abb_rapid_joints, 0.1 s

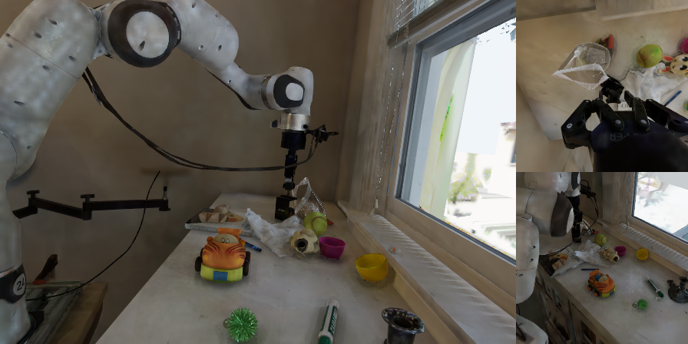R joints 5 29 24 -81 -12 108 -126, 642 275 107, 0 0 -100, -40 -92 0, 55. Camera 329 -562 266, 24 96 -14, 97 -23 8
MoveAbsJ [4.7,29.5,24.3,-81.4,-12.1,108.4,-125.8], vmax, fine, tool0;
g_MoveTo 54.6;

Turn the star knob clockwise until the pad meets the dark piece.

MoveAbsJ [4.9,29.4,23.9,-81.3,-11.8,108.3,-123.0], vmax, fine, tool0;
g_MoveTo 32.4;
